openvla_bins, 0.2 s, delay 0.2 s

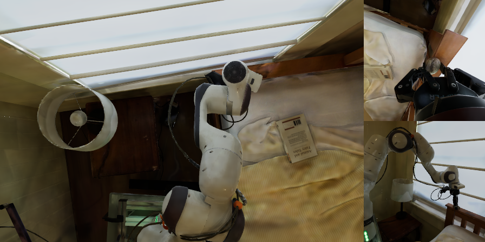R 235 -170 1228, 22 -6 97, -43 -90 4, 49. Camera 1348, 0 -5 -100

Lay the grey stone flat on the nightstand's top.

112 139 125 128 127 115 28
